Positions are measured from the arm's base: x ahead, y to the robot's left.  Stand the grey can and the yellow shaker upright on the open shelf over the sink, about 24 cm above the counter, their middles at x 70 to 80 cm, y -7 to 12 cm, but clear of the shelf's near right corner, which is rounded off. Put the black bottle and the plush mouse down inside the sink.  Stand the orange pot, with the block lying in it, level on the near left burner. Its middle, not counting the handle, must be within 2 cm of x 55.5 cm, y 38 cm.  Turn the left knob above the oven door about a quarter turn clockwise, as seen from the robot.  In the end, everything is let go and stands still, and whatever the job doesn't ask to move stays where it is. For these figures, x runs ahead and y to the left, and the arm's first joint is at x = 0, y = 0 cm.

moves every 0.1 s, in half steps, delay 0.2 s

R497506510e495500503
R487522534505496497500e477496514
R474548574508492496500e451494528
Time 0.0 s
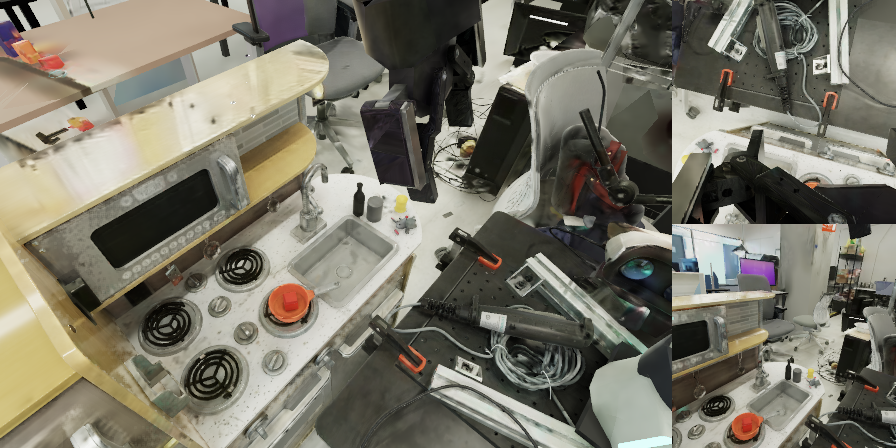C549 R526554313535594501453519414088e612472272

R461582620513486494500e419492550
R453618659512478489500e389496576
R447652683511470487500e368504604
R444684694506462487500e358516635
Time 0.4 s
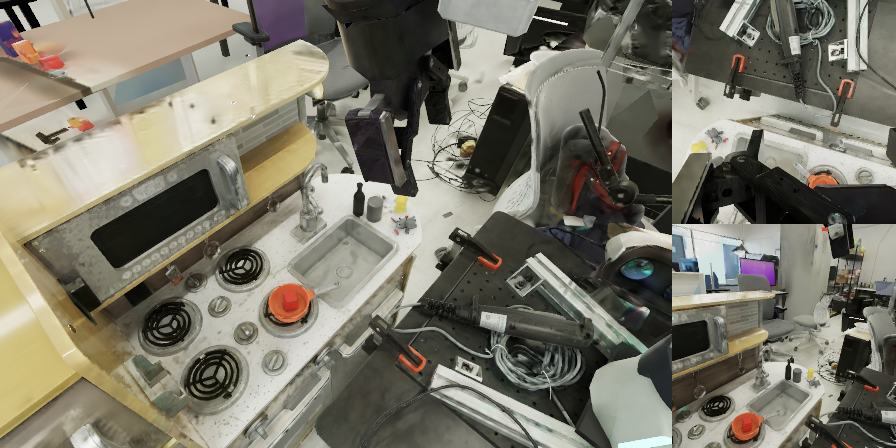C549 R522562325536593509458525413088e605471277

R456640637501470490500e394518609
R456656631496464492500e397532624
R447676626492454498500e403550643
R440712628486444506500e413572674
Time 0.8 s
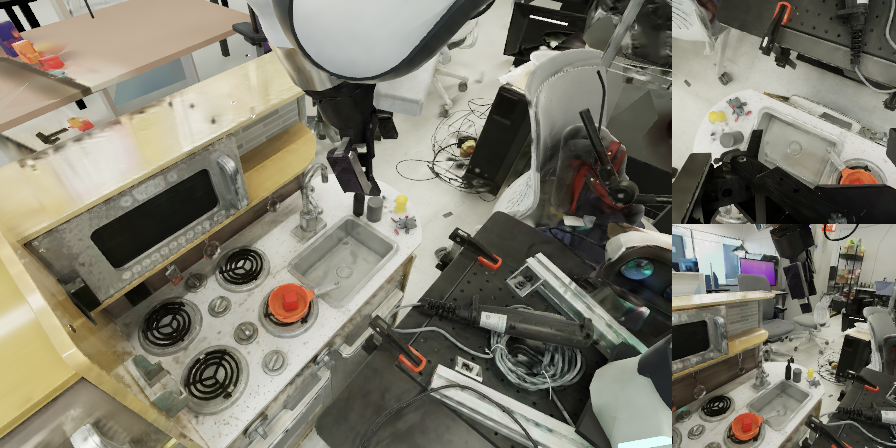C549 R517587349540590517473529408088e589474293

R438746608475440513500e424596703
R452688571475456511500e448582660
R445688541471456518500e467596662
R434680516468454528500e486608655
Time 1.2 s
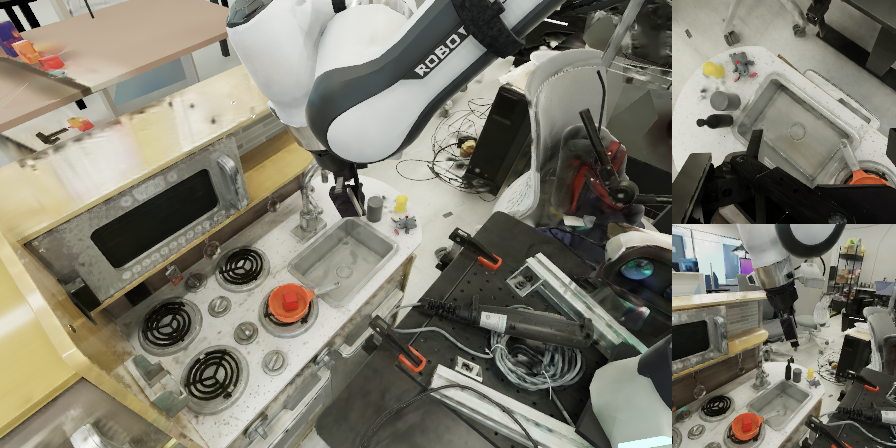C549 R512618365532592521499522403088e578482314

R422680494467450538500e504622659
R423674473463452543500e519634655
R423650458464458545500e532636643
R426616455469466545500e537626619
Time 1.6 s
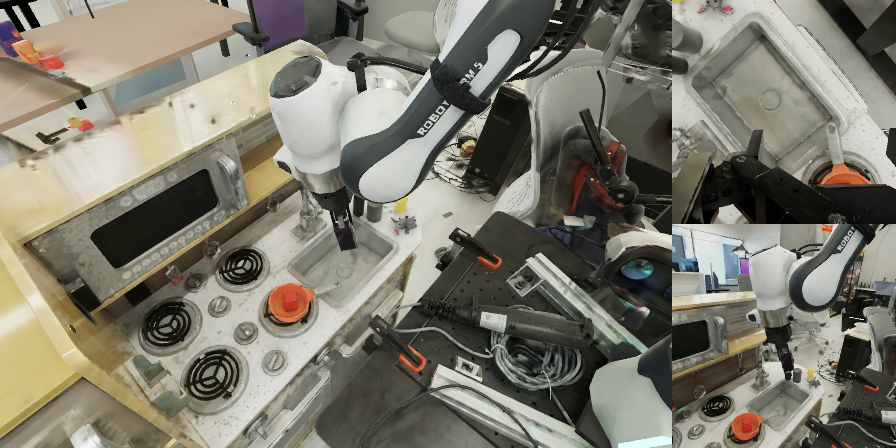C549 R505644365515598512520509402088e576497335

R433580461474476540500e538604590
R445546476482484530500e529574560
R459520491491490520500e519544533
R470502501496494511500
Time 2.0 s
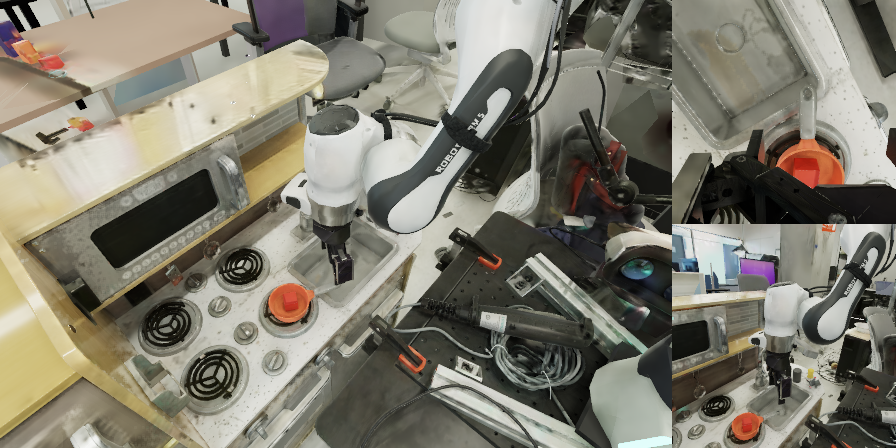C549 R498660357495600498532499405088e580511349

R479494506500496506500
R485492508503496505500
R491494510501496504500
R493496510
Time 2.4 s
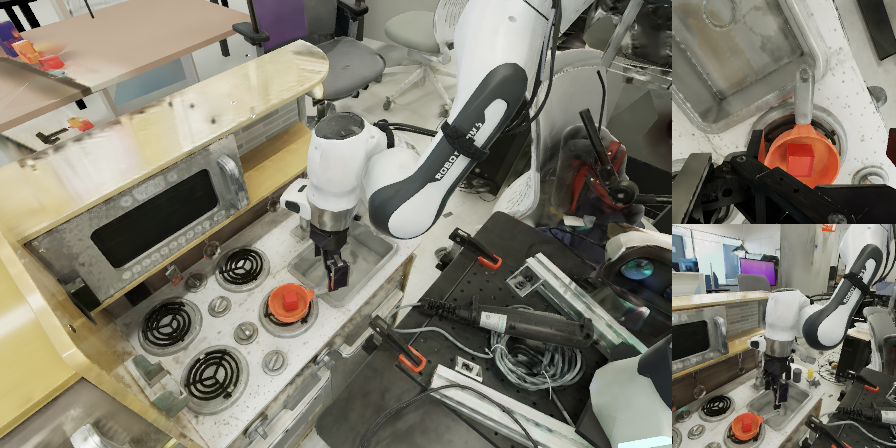C549 R495661356492600496534499406088e581515352

R495496509
R496498505
hold
hold
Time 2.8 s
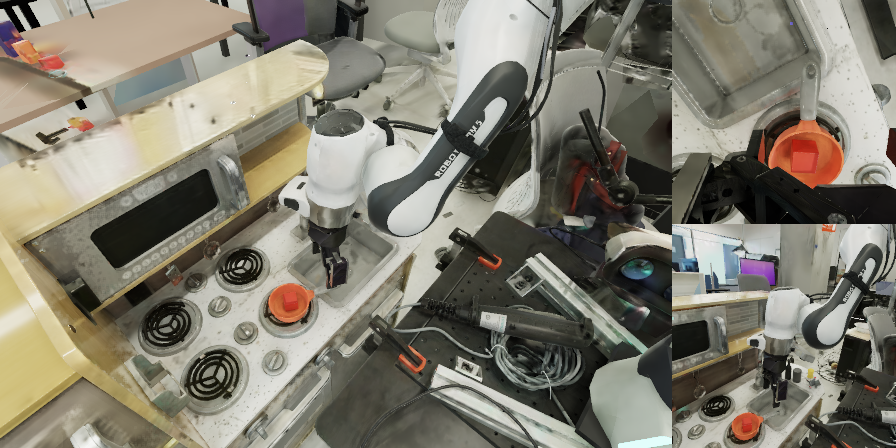C549 R494660358491599496535500406088e582515353

hold
hold
hold
hold
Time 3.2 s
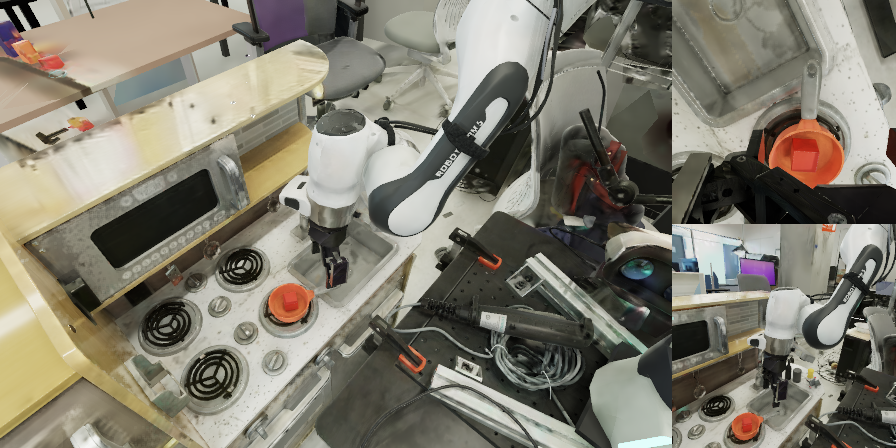C549 R494661357490599496535499406088e582516353

hold
R499530502502502501462
R499554502502504501462
R499568502500508500465
R494574498501508498475
